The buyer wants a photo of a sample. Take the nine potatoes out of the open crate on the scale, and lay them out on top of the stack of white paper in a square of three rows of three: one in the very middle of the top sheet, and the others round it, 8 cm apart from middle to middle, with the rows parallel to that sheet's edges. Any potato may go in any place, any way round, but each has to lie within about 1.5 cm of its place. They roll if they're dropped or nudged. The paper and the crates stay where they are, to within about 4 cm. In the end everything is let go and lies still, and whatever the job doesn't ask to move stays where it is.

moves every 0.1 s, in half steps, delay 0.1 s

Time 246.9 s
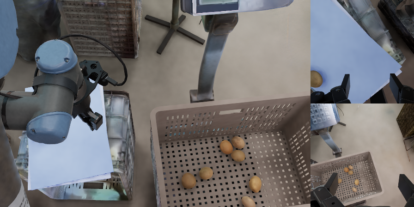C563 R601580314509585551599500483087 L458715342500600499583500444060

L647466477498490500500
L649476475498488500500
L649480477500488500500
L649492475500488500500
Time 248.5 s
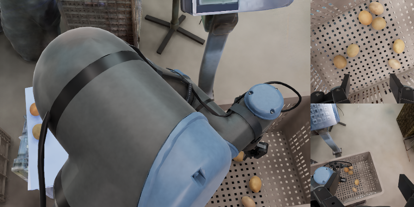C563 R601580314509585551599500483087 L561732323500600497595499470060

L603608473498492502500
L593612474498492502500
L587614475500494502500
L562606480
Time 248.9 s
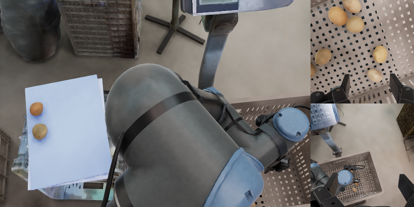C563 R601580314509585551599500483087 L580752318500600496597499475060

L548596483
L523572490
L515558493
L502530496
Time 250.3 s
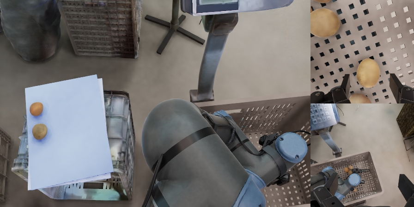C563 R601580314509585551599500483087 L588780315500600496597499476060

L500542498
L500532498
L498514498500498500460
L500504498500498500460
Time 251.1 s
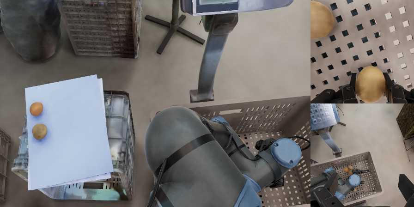C563 R601580314509585551599500483087 L588788315500600496597499476040

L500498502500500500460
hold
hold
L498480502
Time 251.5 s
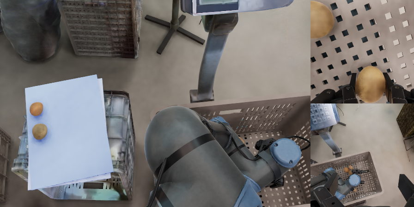C563 R601580314509585551599500483087 L588788315500600496597499476040

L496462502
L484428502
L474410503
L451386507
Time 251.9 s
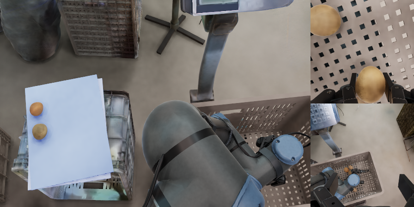C563 R601580314509585551599500483087 L587779315500600496597499476040

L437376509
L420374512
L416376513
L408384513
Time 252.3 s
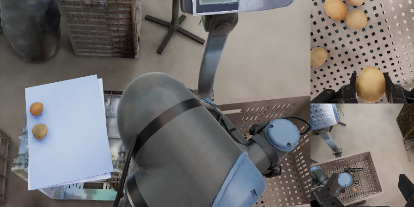C563 R601580314509585551599500483087 L573754317500600496597499476040

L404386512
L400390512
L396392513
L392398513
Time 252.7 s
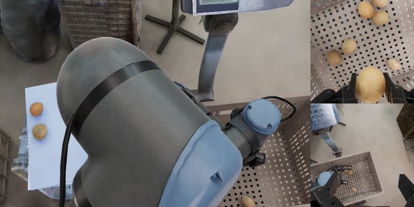C563 R601580314509585551599500483087 L557736319500600496597499476040

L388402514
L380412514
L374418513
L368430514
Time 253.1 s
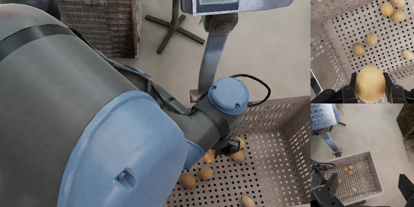C563 R601580314509585551599500483087 L536718321500600496597499476040

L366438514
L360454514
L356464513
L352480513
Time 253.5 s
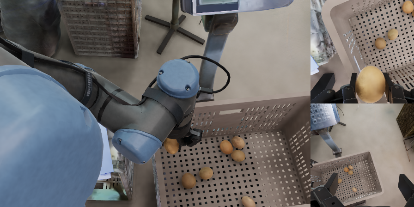C563 R601580314509585551599500483087 L508707324500600496597499476040

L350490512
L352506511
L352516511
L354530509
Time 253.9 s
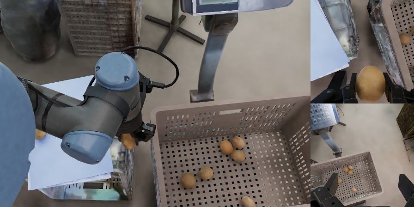C563 R601580314509585551599500483087 L480707326500600496597499476040

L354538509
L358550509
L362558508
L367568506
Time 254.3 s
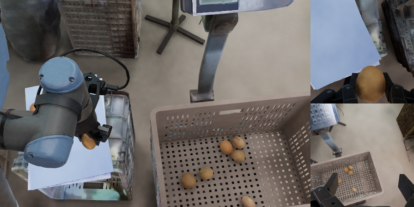C563 R601580314509585551599500483087 L454715329501600497597499476040

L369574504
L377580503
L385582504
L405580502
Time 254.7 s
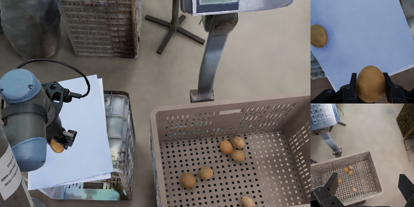C563 R601580314509585551599500483087 L431729330500600497597499476040

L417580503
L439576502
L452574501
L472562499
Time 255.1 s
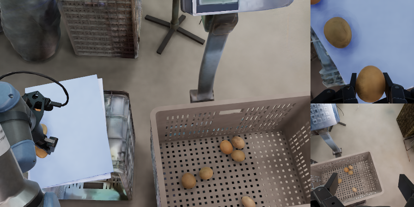C563 R601580314509585551599500483087 L420741331500600497597499476040

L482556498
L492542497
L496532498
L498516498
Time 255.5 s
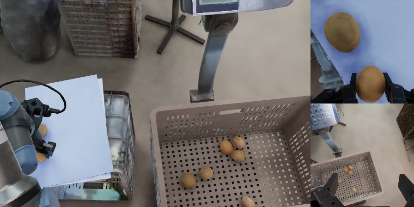C563 R601580314509585551599500483087 L416750331500600497597499476040

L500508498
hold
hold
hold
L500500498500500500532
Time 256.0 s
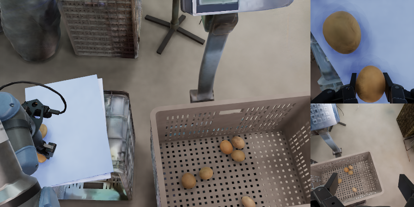C563 R601580314509585551599500483087 L416751331500600497597499476040

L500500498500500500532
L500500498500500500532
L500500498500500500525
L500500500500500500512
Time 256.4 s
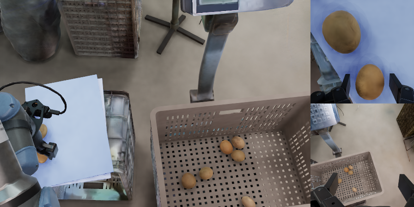C563 R601580314509585551599500483087 L416751331500600497597499476065

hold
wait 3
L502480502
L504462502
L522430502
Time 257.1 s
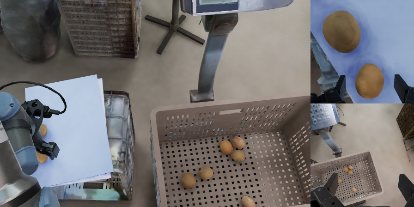C563 R601580314509585551599500483087 L416748331500600497597499476072

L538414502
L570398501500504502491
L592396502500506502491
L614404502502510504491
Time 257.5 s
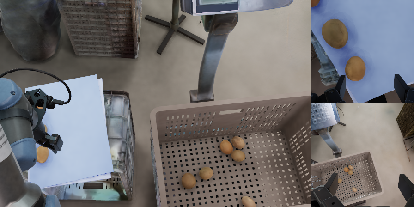C563 R601580314509585551599500483087 L425734331500600496597499475067

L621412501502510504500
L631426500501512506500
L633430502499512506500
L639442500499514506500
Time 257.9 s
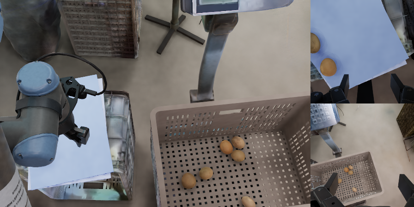C563 R601580314509585551599500483087 L451717331496600496595503468063

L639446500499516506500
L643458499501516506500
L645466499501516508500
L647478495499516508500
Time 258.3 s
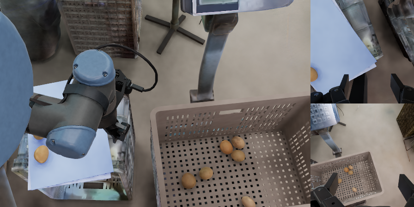C563 R601580314509585551599500483087 L473710331492600497591506459063

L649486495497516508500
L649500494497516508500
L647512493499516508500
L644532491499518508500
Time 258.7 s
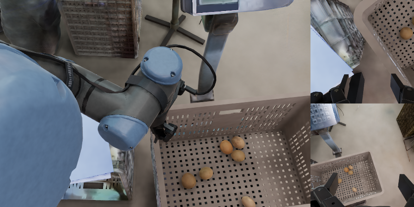C563 R601580314509585551599500483087 L500708330487599497586510450063

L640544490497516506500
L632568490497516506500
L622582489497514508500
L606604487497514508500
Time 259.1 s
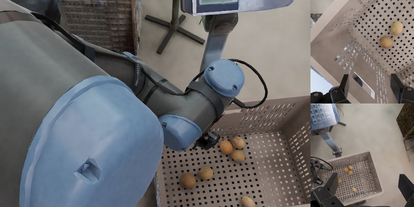C563 R601580314509585551599500483087 L526717329483598497580513441063

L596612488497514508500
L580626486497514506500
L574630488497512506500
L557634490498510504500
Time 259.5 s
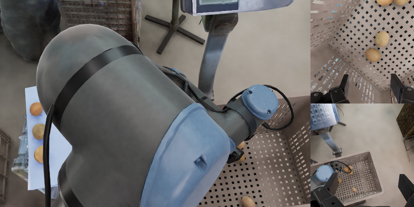C563 R601580314509585551599500483087 L543738327478598498574515434063

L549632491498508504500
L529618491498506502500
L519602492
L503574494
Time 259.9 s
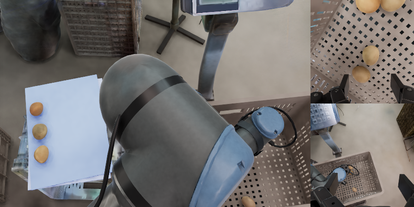C563 R601580314509585551599500483087 L551760325476597497570516431063

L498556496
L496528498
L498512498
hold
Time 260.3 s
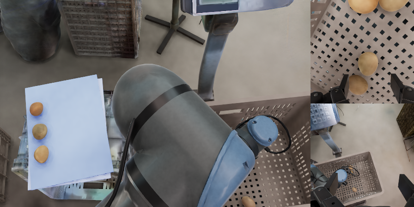C563 R601580314509585551599500483087 L551769325476597497570515430063

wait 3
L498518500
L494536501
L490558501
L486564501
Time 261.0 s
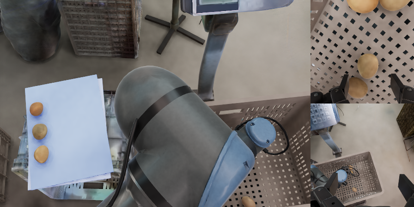C563 R601580314509585551599500483087 L550773325476597497570515430063

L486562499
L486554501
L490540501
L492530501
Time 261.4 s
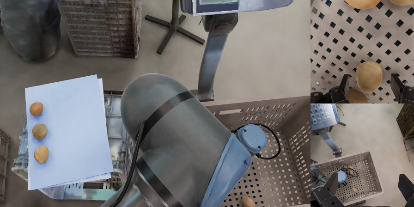C563 R601580314509585551599500483087 L548784325476597497570515430063

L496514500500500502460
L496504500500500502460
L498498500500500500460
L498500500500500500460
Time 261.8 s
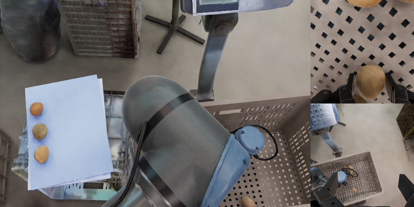C563 R601580314509585551599500483087 L547786325476597497570516430045

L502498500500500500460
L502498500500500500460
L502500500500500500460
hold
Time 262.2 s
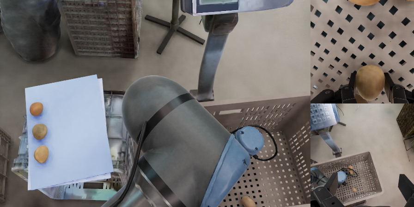C563 R601580314509585551599500483087 L547786324476597497570516431043

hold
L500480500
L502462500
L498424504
